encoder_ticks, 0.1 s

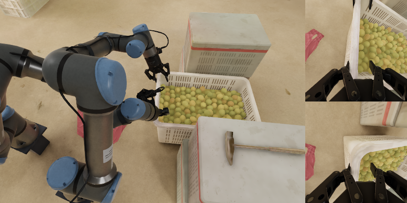R joints -83 -118 -87 -78 64 -8, 645 -242 287, -3 -48 -88, 51 -76 40, 57. L joints -152 -120 -96 -29 113 -84, 451 -351 289, 55 -5 -83, 51 -77 38, 57. Camera 42 -585 1073, 48 32 -82, 56 -83 0
1106,711,1057,1160,2780,1960,57,316,685,953,1722,3328,1097,57

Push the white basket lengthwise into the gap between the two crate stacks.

1100,710,1059,1162,2771,1957,56,314,685,958,1727,3327,1095,56
